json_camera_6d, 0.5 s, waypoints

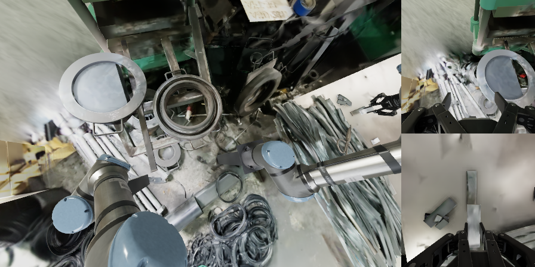R 996 -142 832, -11 20 97, 37 92 -14, 27. L -545 -113 319, -21 -25 95, 96 -23 15, 88. Camera 759, 12 -19 -97
{"right": {"position": [0.996, -0.142, 0.832], "rotation": [0.923, -0.342, 0.178, 0.369, 0.918, -0.145], "gripper": 0.027}, "left": {"position": [-0.545, -0.113, 0.319], "rotation": [-0.182, -0.940, -0.289, 0.961, -0.232, 0.151], "gripper": 0.088}}

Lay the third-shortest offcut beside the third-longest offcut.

{"right": {"position": [1.094, -0.053, 0.886], "rotation": [0.921, -0.343, 0.183, 0.370, 0.918, -0.145], "gripper": 0.001}, "left": {"position": [-0.545, -0.113, 0.319], "rotation": [-0.182, -0.940, -0.289, 0.961, -0.233, 0.150], "gripper": 0.088}}
